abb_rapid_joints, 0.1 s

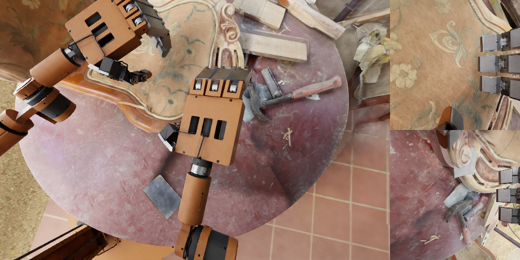R joints 140 -103 -140 -48 14 -8 -8, 546 157 111, 22 -9 -97, -97 8 -23, 95, tips -132 -39 142, -201 -146 123, -177 -176 121, -152 -202 108. L joints -61 -94 -105 121 -129 -16 -48, 470 393 114, 8 0 -100, 67 74 6, 61, tips -132 57 131, -154 125 129, -129 152 129, -104 177 117. Camera 433 63 565, 11 18 -98, 87 -50 1
T_ROB_R: MoveAbsJ [140.5,-103.3,-140.1,-48.2,14.4,-7.6,-7.5], vmax, fine, tool0;
T_ROB_R: g_MoveTo 94.7;
T_ROB_R: Set_thumb [-131.6,-38.7,142.2];
T_ROB_R: Set_index [-201.3,-145.8,123.1];
T_ROB_R: Set_middle [-176.9,-175.8,121.5];
T_ROB_R: Set_ring [-151.7,-202.2,107.9];
T_ROB_L: MoveAbsJ [-60.7,-94.1,-104.7,120.6,-129.3,-16.2,-47.7], vmax, fine, tool0;
T_ROB_L: g_MoveTo 60.6;
T_ROB_L: Set_thumb [-132.2,57.4,130.8];
T_ROB_L: Set_index [-154.2,125.4,128.8];
T_ROB_L: Set_middle [-128.9,152.2,128.6];
T_ROB_L: Set_ring [-103.8,176.9,117.0];

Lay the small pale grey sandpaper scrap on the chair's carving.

T_ROB_R: MoveAbsJ [140.0,-100.1,-141.6,-53.1,16.1,-6.2,-5.4], vmax, fine, tool0;
T_ROB_R: g_MoveTo 96.0;
T_ROB_R: Set_index [-202.4,-146.5,122.6];
T_ROB_R: Set_middle [-178.6,-177.0,120.7];
T_ROB_R: Set_ring [-152.5,-202.8,107.6];
T_ROB_L: MoveAbsJ [-60.6,-94.0,-105.1,120.4,-129.6,-16.3,-47.8], vmax, fine, tool0;
T_ROB_L: g_MoveTo 59.7;
T_ROB_L: Set_thumb [-131.7,58.1,130.4];
T_ROB_L: Set_index [-153.9,125.3,129.1];
T_ROB_L: Set_middle [-128.1,151.5,128.7];
T_ROB_L: Set_ring [-103.3,176.4,117.1];
